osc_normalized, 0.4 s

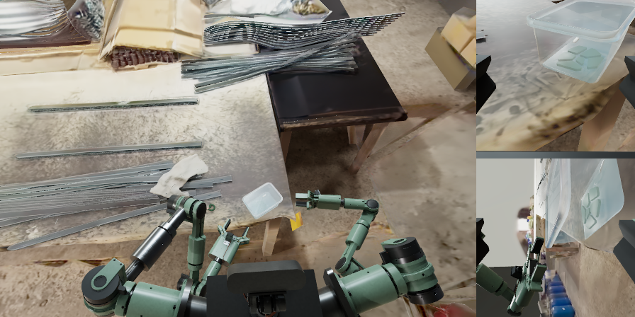R 430 -225 97, 22 97 -14, 2 -15 -99, 75. L 338 45 84, 85 -47 -26, -48 -88 0, 75. Camera -117 48 1321, 55 -1 -84, -6 -100 -2

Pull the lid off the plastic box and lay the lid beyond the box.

[0.021, 0.042, 0.023, 0.176, 0.015, -0.070, -1.00, 0.000, 0.000, 0.000, 0.000, 0.000, 0.000, -1.00]
